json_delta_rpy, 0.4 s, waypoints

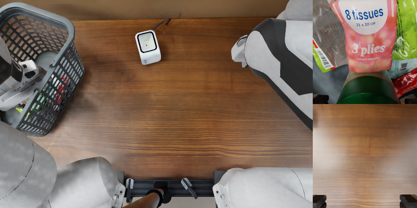R 335 -257 339, 0 2 -100, -2 -100 -2, 78. L 318 501 109, -27 -17 -95, 59 -81 -2, 78. Camera 26 26 902, 32 2 -95, 0 -100 -2

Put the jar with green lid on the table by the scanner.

{"left": {"position": {"x": -4.7, "y": -5.5, "z": -9.5}, "rotation": {"roll": -0.7, "pitch": -0.7, "yaw": -1.5}}}
